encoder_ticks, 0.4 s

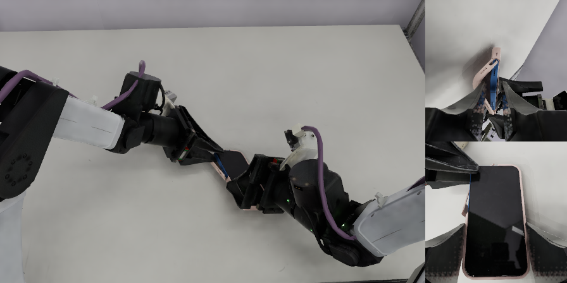R joints 44 90 14 50 13 39, 261 -77 44, 79 45 -41, 22 -84 -50, 75. L joints -27 117 59 15 38 -69, 339 -13 45, 21 -79 -57, 29 -51 81, 21. Camera -108 24 707, 58 -5 -81, -5 -100 2
2553,3068,2204,2616,2190,2494,75,1743,3384,2721,2224,2482,1263,21

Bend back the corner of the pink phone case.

2553,3068,2204,2616,2190,2494,62,1739,3394,2726,2239,2487,1257,21
